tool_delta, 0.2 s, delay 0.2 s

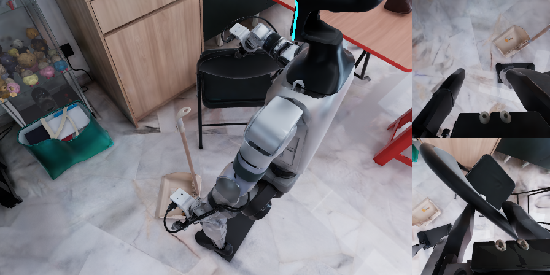R 145 709 886, -14 81 56, 67 -34 66, 45. L -80 907 278, -40 91 12, 59 16 79, 69. Camera 1449, 0 83 55, 100 0 0

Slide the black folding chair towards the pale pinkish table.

R484508504493486512455 L500500500
